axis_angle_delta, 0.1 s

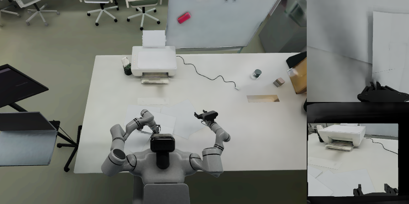R 423 -326 148, 77 21 -60, 26 -96 0, 66. L 290 9 46, -8 -24 -97, 96 -29 -1, 8. Camera -145 46 1392, 48 0 -88, -2 -100 0

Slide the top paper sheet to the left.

left position: -0.5 3.4 1.0; rotation: 0.18 -0.01 -0.98 5.6; gripper: 0.0
